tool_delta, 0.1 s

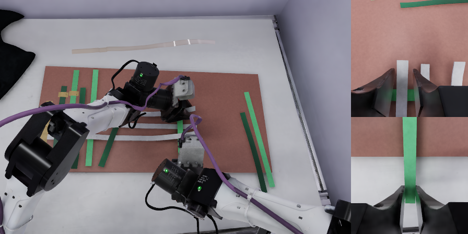R 108 809 151, 0 89 45, 100 -1 3, 15. L 128 804 367, 95 32 1, 3 -5 -100, 31. Camera 847, 10 91 39, 99 -11 0

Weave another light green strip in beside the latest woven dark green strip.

R500499500500500500493 L510497499501502503501
